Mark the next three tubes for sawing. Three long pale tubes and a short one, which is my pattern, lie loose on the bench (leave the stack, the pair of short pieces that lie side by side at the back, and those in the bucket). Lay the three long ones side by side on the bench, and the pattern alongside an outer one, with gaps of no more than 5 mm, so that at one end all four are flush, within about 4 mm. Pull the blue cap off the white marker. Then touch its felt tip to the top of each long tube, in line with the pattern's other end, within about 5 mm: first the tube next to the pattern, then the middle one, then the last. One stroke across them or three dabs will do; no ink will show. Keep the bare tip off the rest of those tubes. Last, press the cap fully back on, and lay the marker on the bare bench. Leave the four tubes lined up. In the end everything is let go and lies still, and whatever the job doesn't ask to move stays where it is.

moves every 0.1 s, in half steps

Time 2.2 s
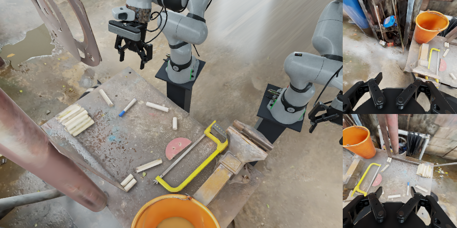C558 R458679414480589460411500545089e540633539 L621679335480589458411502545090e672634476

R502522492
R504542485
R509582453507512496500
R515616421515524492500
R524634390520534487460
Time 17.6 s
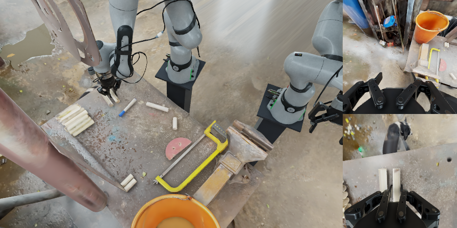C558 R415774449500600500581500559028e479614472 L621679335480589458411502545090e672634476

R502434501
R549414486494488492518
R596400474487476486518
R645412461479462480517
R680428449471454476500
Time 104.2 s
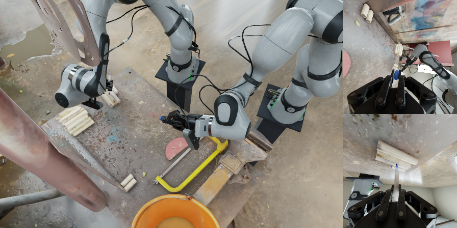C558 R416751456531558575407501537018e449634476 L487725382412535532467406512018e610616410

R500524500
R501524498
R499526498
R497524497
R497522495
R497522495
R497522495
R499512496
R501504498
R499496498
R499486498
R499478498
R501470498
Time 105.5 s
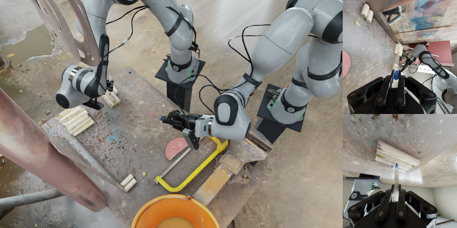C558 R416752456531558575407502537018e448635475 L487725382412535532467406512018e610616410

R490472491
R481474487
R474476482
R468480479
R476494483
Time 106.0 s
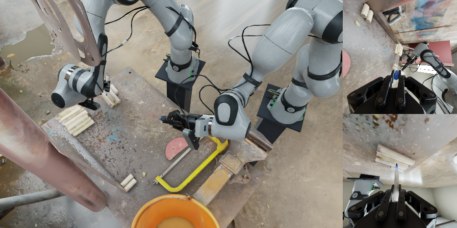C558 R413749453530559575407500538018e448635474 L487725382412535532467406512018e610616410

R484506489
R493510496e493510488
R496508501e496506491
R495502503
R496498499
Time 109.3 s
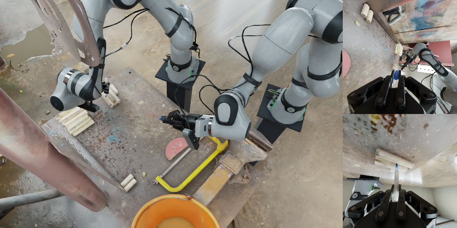C558 R412752453531558575407501537018e448637473 L487725382412535532467406512018e610616410

R507446496
R527426470479476509490
R547414442459452514490
R570418419438428516490
R586422426433418517490e815320494
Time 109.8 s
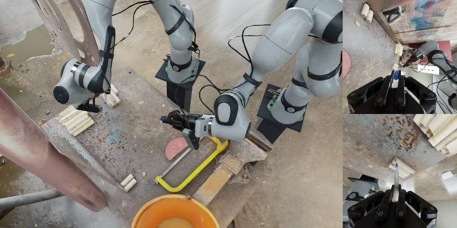C558 R416743435515578561401507516018e461625475 L487725382412535532467406512018e610616410

R574442479456436517490e784360478
R566462499463438515490
R541478515474454512490
R542486489463448507490
R526488495473460507490
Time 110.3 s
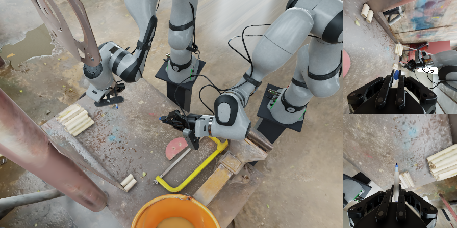C558 R428738425496593536403505477018e502608471 L487725382412535532467406512018e610616410

R540488467459448497490
R554488446451436491490
R545490456459448491490
R553488450457440484490
R567492437451432474490
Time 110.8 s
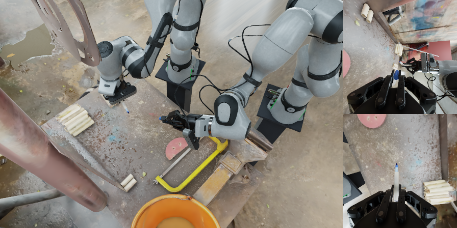C558 R439737413500600505419503442018e517608473 L487725382412535532467406512018e610616410

R582496421447420459490
R588496414447416450490
R592500415456422447490
R588502412466428443490
R573502421479452457490
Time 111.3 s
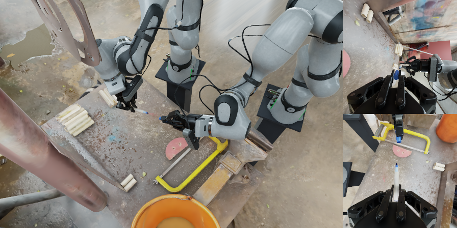C558 R456735399532593485459500409018e511607476 L487725382412535532467406512018e610616410

R561500429489476472490
R545500450494490484490
R538494469498496493490
R525492484
R514492494
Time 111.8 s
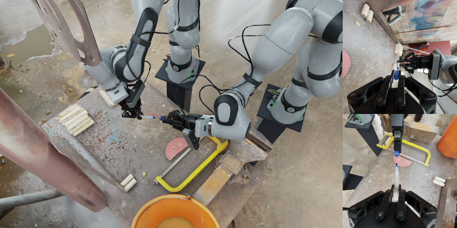C558 R463736391541590485467499406018e504607473 L487725382412535532467406512018e610616410

R507492498
R504492499
R504492501
R504494501
R503494503
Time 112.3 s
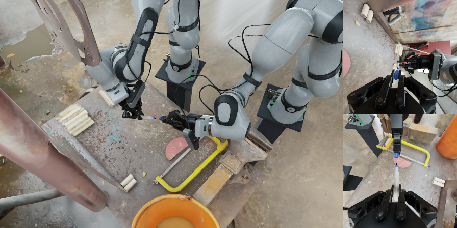C558 R464735390542589484467499406018e504607473 L487725382412535532467406512018e610616410

R501494504
R499496504
R499496504
R499498504
hold
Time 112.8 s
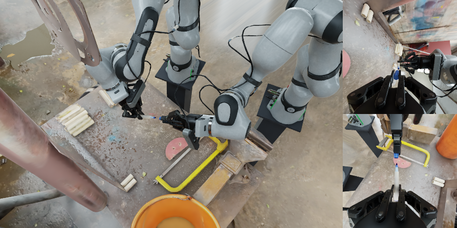C558 R464735390542589484466499406018e505607473 L487725382412535532467406512018e610616410

hold
hold
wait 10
R501498498
R505498497
R507496498
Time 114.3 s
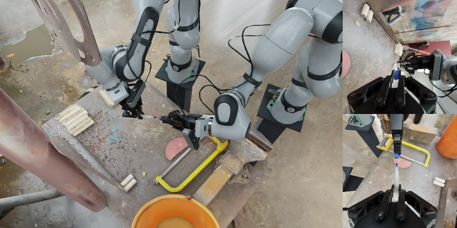C558 R464735391542589485466500406018e505607473 L487725382412535532467406512018e610616410

R509496496501500502490
R509496496
R511496497501500504490
R511496497
R511496497
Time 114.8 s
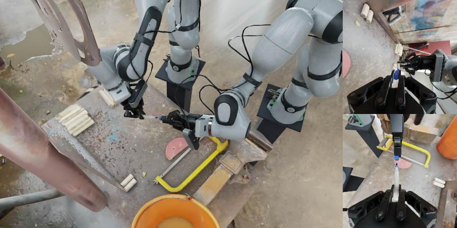C558 R466734390541590485467500406018e507607474 L487725382412535532467406512018e610616410

R512496495501502504490
R512496495
R512496493
R510496492501500504490
R508498494
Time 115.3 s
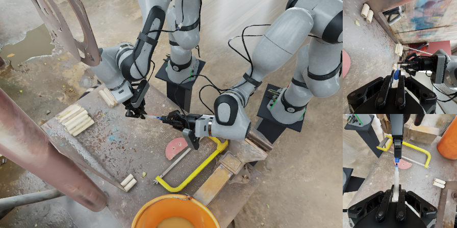C558 R468733390540591486466500406018e509607474 L487725382412535532467406512018e610616410

R506498493
R505500495
R503502497
R503502497
R501502496
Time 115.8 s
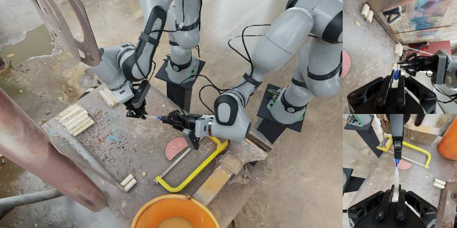C558 R468733390539591486466500406018e510607474 L487725381412535532467406512018e610616410

hold
hold
hold
hold
hold
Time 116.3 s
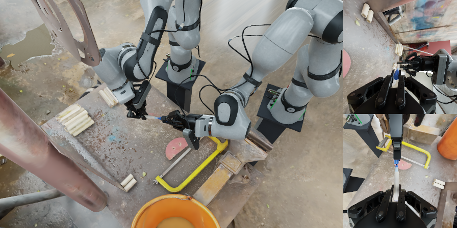C558 R469733389539591486466500406018e510607474 L487725382412535532467406512018e610616410

R496500501
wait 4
R500500500
R502498501
R504498499
R506496500
R509496498
R511496499
R509496498
R508496500
R508496500
R508498500
R508498500
R506498500
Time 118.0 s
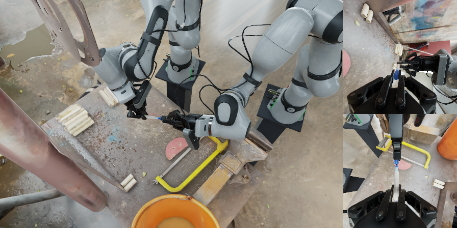C558 R469733389538591486466499406018e511607475 L487725382412535532467406512018e610616410

R506498500
R506498500
R504498499
R504500499
hold
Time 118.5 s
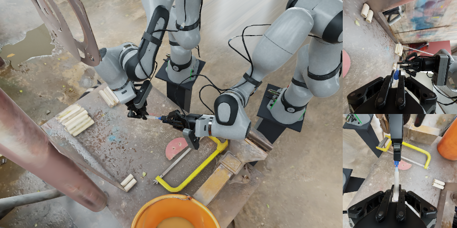C558 R469733389538591486466500406018e511607475 L487725382412535532467406512018e610616410

hold
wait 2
R502498501
R504496499
R505496497
R507496498
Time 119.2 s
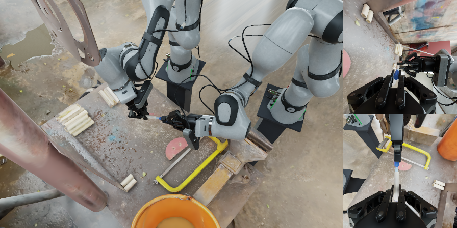C558 R470732389539591486466500406018e511607475 L487725381412535532467406512018e610616410

R507496498
R509496498
R514494495 L495502503
R518492495 L491504504
R530486489499500498490 L484508506
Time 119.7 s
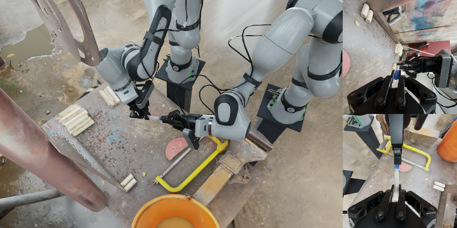C558 R472732388539591486466500406018e513607475 L487725382412535532468406512018e610616410

R540480484 L475512510
R549478480497500495490 L468516512
R565474476498500493490 L463520515
R565478476498498493490 L465522515
R559482481500496494490 L467524516
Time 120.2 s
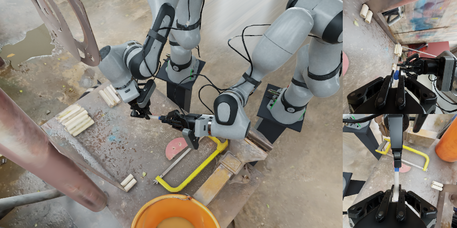C558 R473730388537591484464499407018e516607476 L486724381411534532468406511018e610616410

R560484479498496491490 L467524516
R560486479498496491490 L467524516
R560486479498494491490 L467526516
R560486479498494491490 L467526516
R548492482500494494490 L475522514
R537496487500494494490 L485518510
R525502492501494496490 L492514508
R514506495502494499490 L500512506
R514506495502494499490 L500512506
R514506495502494499490 L500512506
R514506495502494499490 L500512506
R514506495502494499490 L500512506
R514506495502494499490 L500510506
R514506495 L500510506
R512506495 L498510506
R512506495 L498510506
R512506495 L498510506
R511506497 L498510506
R511506497 L498510508
R511506497 L498508508
R511506497 L498508508
R511506497 L498508508
R511506497 L498508508
R511506497 L498508508
R511506497 L498508508
R511506497 L498508508
R511506497 L498508508
R511504497 L498508508498504499526
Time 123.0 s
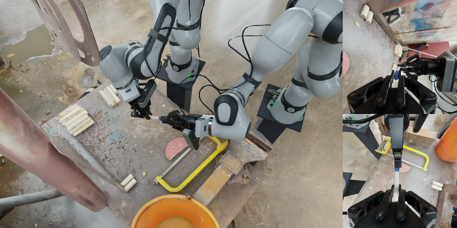C558 R474730387537592484464499407018e516607476 L487724381411534531468406511018e610616410

R511504497 L498508508498504499526
R511504497 L498508508498504499526
R503504497 L498508506498504499516
R490504497 L498508499
R484504500 L499508498
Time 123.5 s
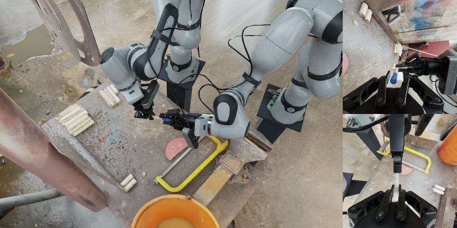C558 R477730387538591486467500406018e517607476 L486725382412534532468406512044e610616410

R483504502 L499506498
R483504502 L499504498
R484502500
R488502497
R493500494
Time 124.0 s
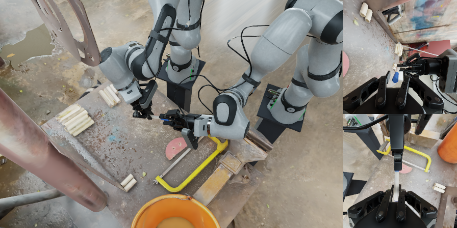C558 R475730388538591486466500406018e515607476 L486726382412535532468406513044e609616410

R497500495
L516492494
L532486488
L573458474
L613432466
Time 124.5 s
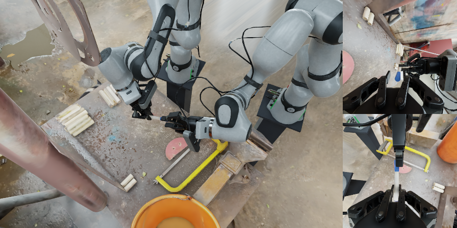C558 R475730387538591486466500406018e514607476 L490726378413537533467407516044e612615409

R485520510502500507490 L640396466506498502500
R468540518505500514490 L655368472509496505500
R461592535510502525490 L645360484509496506500
R462636550514502533490 L633366493507496506500
R477668554515502535490 L600398505505496504500
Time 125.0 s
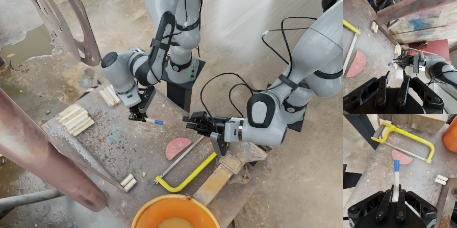C558 R467742391524597490465499406018e510608473 L512707368413536534467407515044e636608408

R492678552517502536490 L572426511506496502500
R502644538512500526490 L543458516504496501500
R511608522506500516490 L526482518
R507574512503502505490 L516494517
R499554510 L513498514
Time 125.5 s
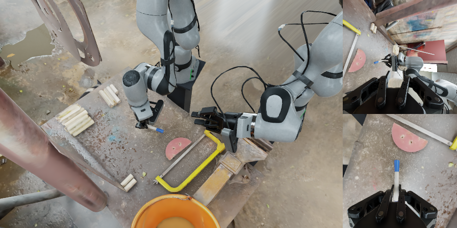C558 R467766395508600497465500406018e493611465 L518700369412534533469406514044e648607410

R495540511 L511496513
R495534509 L511494513
R500526506 L509492513
R503520503 L507490512
R505516504 L505490512
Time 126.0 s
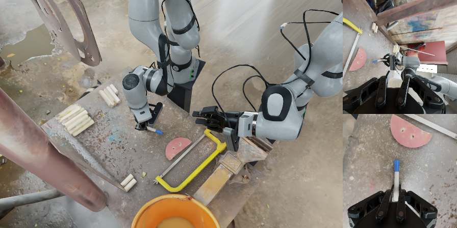C558 R466771396508600497464500407018e486613463 L519700370412535532468406513044e650607410

R505512504 L502494507
R505508504
R505506505
R503504505 L497504497
R503504505 L497506497
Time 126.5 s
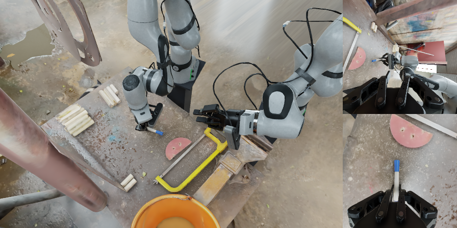C558 R466772396508600497464500407018e485614463 L520699371412534532468406512044e652607411

R503504505 L497506497
R503504505 L497504497
R503502505 L497504497
R503502505 L497504497
R501500504 L497504497
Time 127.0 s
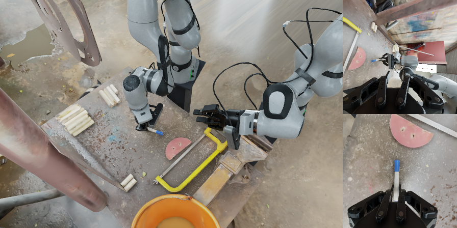C558 R466772396508600497464500407018e485614462 L520699371412534532468406512044e652607411

R501500504 L497504497
R501500504 L497504497
R501500504 L497504497
R501500504 L497504497
L497504497
L497502497
L497500497
L496498499
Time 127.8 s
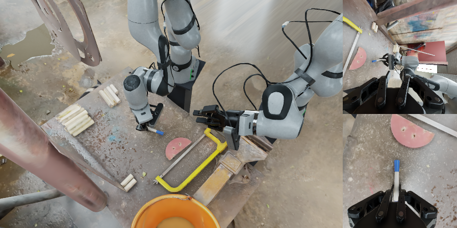C558 R467772396508600497464500407018e485614462 L520700370412535532468406512044e651607411

hold
hold
hold
hold
R498498501499500502523
R498498501499500502523
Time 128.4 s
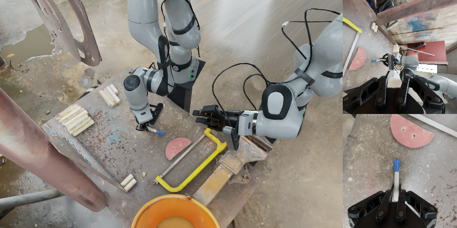C558 R466772396508600497464500407022e484614462 L519699370412535532468406513044e651607410

R499498502499500502523
R499498502500500500513
hold
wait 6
R499488502
R499478502
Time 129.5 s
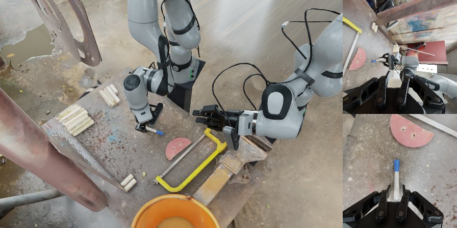C558 R466772396508600497464500407040e486614463 L519699370412535532468406513044e651607411

R501456502
R503438505
R502400507
R500368508
R499344510503496505500
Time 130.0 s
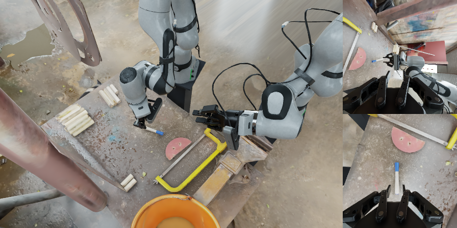C558 R466759396510599496463500407040e500609468 L519699370412535533468406513044e651607411

R498328506502496507500
R502354499500496506500
R510386492e604504553
R515432490497496497500e547502533
R518468486496496493500
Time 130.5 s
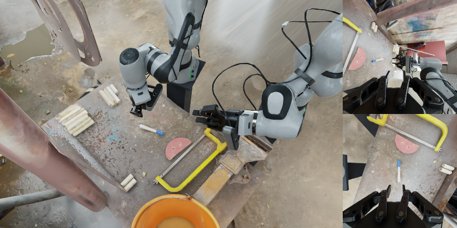C558 R464738398503600499464500407040e527608478 L519699370412535533468406513044e651607411

R516488486497498489500
R516496486497498489500
R516496486497498489500
R517496484497496489500
R515496483496496491500
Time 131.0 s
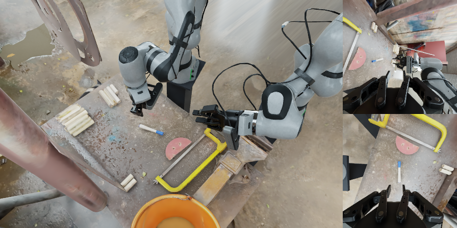C558 R465737398505600498464500407040e527608479 L519699370412535533468406513044e651607411

R511498482496498493500
R506500485498498493500
R503502490
R502504494
R499504496
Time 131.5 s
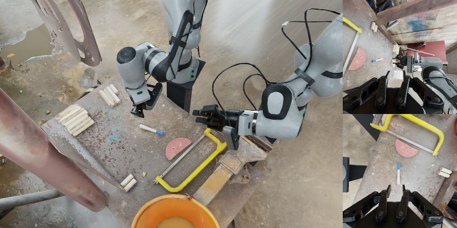C558 R466737396508600497465500406040e525608478 L519699370412535533468406513044e651607411

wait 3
R497498503
R497498503
R497498503
R497498503
R497498503
R497498503
R497498503
R497498503
R497498503
R497498503
R497498503
R497498503
R497498503
R497498503
R497498503
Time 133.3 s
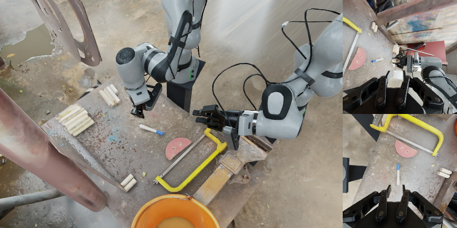C558 R466737396509600497465500406040e524608478 L519699370412534533468406512044e651607411

hold
hold
hold
hold
hold
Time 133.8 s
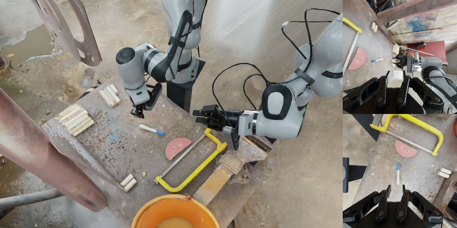C558 R466737396508600497465500406040e524608478 L519699370412534533468406512044e651607411

done
